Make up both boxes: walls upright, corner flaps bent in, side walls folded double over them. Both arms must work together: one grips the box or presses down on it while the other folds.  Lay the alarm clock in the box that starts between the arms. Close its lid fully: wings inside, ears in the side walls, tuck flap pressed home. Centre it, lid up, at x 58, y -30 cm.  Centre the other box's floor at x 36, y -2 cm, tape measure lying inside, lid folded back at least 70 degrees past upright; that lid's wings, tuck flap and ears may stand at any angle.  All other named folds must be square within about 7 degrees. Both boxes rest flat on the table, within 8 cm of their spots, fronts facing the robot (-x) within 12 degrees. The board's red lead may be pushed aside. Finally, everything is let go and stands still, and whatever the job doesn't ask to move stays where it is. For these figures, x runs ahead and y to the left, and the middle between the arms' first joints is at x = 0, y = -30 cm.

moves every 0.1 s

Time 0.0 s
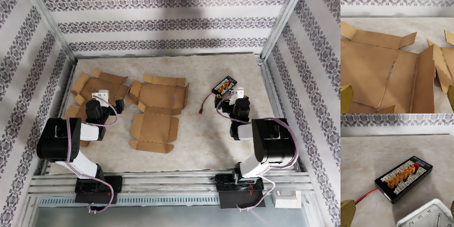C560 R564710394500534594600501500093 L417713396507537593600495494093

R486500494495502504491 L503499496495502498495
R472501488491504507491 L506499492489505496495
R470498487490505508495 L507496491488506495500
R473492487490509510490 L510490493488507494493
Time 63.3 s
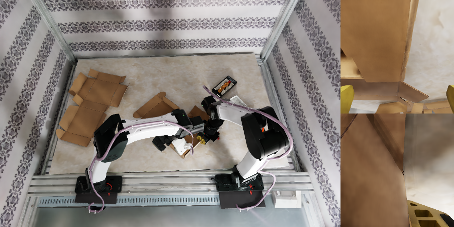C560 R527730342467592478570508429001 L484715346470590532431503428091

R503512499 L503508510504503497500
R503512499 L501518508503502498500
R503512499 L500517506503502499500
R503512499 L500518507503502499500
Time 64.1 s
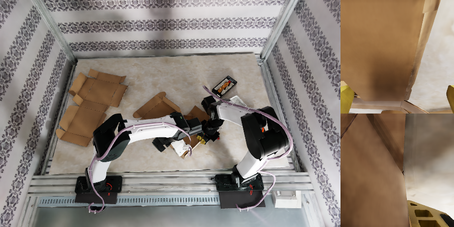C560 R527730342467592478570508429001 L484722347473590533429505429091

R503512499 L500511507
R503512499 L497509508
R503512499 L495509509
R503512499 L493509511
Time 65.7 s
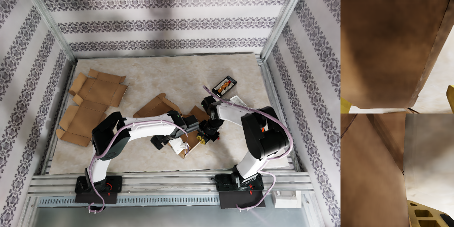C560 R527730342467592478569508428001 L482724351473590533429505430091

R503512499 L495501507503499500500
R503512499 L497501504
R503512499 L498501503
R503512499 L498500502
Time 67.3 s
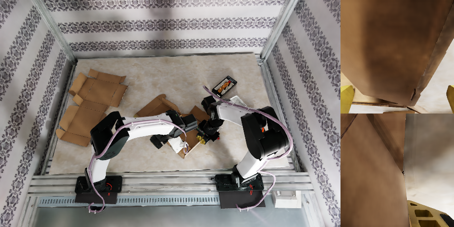C560 R527730342467592478569508428001 L481724352474590535429507430091

R503512499 L511486491
R503512499 L514477487
R503512499 L516471482
R503512499 L521478471493499500483
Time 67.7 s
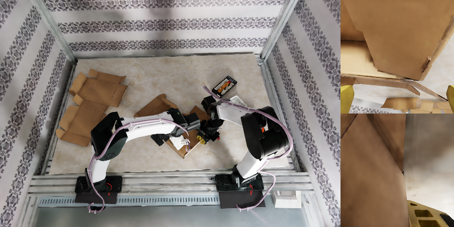C560 R527730342467592478569508428001 L483717354472586543429512430088

R503512499 L524486461489500501483
R503512499 L525495455487500502473
R503512499 L521502455486499502481
R503512499 L517504457486498502490
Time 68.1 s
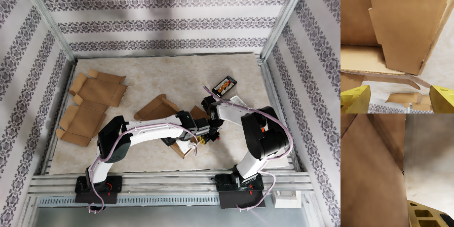C560 R527730342467592478569508428001 L489713349471585544428510431057

R503512499 L512504464486498501500
R503512499 L512504465486498500482
R503512499 L512504465486498500482
R503512499 L514505464486498499491
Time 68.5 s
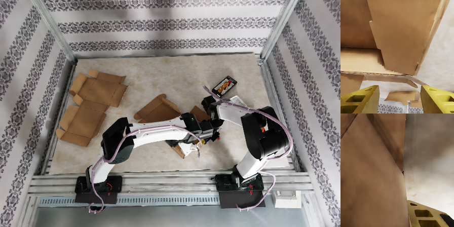C560 R527730342467592478569508428001 L491712346468584543428509431039

R503512499 L514505464485499499500
R503512499 L513506464485499499500
R503512499 L513506464485498499500
R503512499 L513506464485498499500
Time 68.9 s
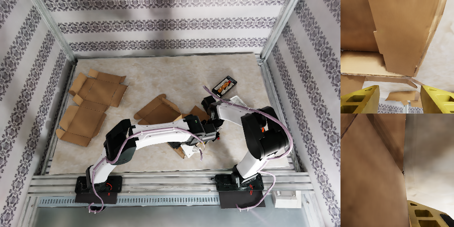C560 R527730342467592478569508428001 L493712344468584543428508431039

R503512499 L511507465485498499500
R503512499 L508507468485498499500
R503512499 L507507469485498499500
R503512499 L507507470485499499500
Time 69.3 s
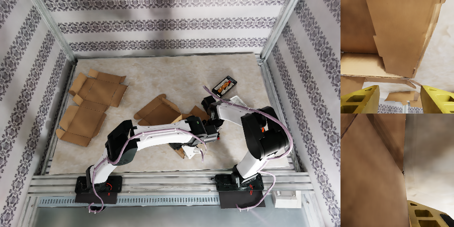C560 R527730342467592478569508428001 L494712343468585543428508431039

R503512499 L507507471486499499500
R503512499 L507507471486499499500
R503512499 L506507473487498498500
R503512499 L504506478488498498500
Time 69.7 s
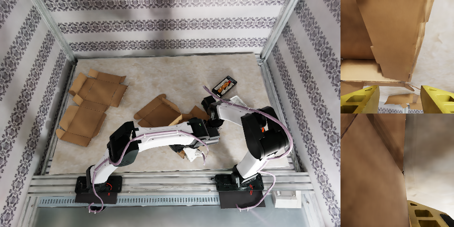C560 R527730342467592478569508428001 L495712339468586539428504431039

R503512499 L502505484490498498500
R503512499 L502504488492498498500
R503512499 L501504491494499499500
R503512499 L501503495496499499500
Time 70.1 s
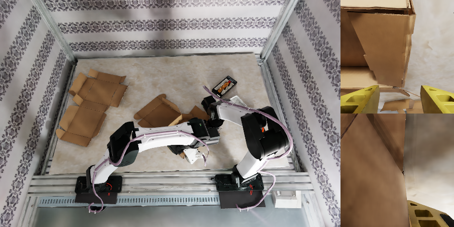C560 R527730342467592478569508428001 L495713336468589533429500429039

R503512499 L501502498
R503512499
R503512499
R503512499
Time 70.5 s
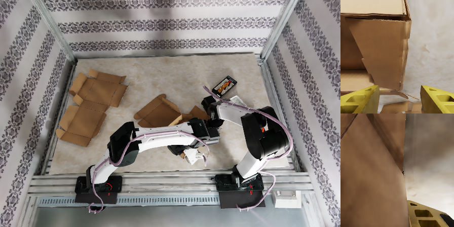C560 R527730342467592478569508428001 L495713335468589531429499429039

R503512499
R503512499
R503512499
R503512499 L499507500
R503512499 L498513499502501500500
R503512499 L498521499
R503512499 L499525499
R503512499 L503518500502500497500
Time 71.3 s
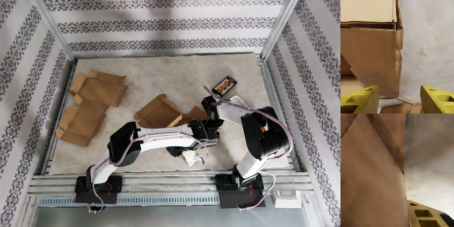C560 R527730342467592478569508428001 L494718335466589530429497429039

R503512499 L505518501502501497495
R503512499 L504518500502500497495
R503512499 L503519500
R503512499 L502516500
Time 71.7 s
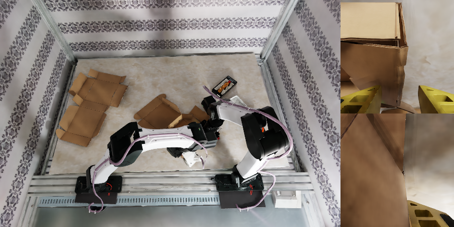C560 R527730342467592478569508428001 L494721335467589531429498429034

R503512499 L503515500
R503512499 L502516499
R503512499 L502517499
R503512499 L501518499
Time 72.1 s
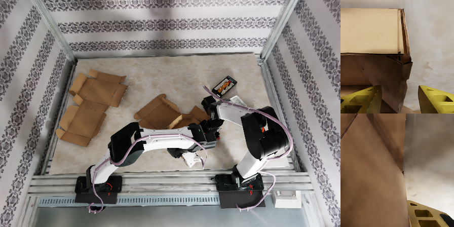C560 R527730342467592478569508428001 L494723335467589531430499429034

R503512499 L501517499
R503512499 L501514499
R503512499 L501510499
R503512499 L501508499
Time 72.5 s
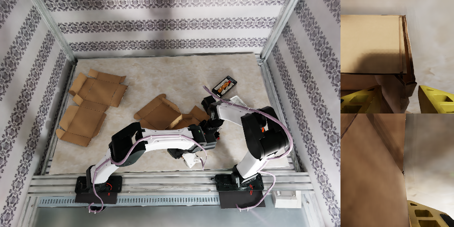C560 R527730342467592478569508428001 L494725335468589531430499429034

R503512499 L501508499
R503512499 L500508499
R503512499 L500508499
R503512499 L500506499502501500466
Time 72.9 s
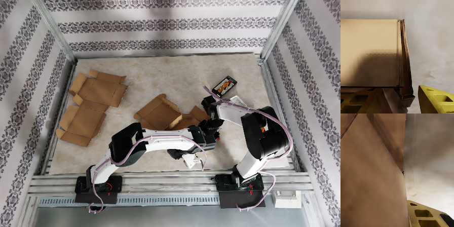C560 R527730342467592478569508428001 L494727335468589531430500429023

R503512499 L501503500501501500466
R503512499 L500501500501501500488
R503512499
R503512499
